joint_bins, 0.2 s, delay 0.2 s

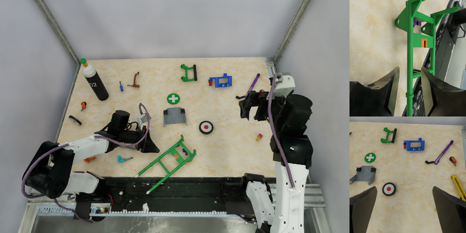R joints -8 41 63 -41 -18 -1, 249 -292 328, 93 18 -32, 15 -98 -11, 88. L joints -25 77 26 5 51 -13, 180 72 72, 7 -89 -45, -58 -40 71, 35. Camera -158 -46 946, 49 4 -87, 1 -100 -4

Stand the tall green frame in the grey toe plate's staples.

128 128 128 128 128 128 255 115 141 124 154 120 116 99
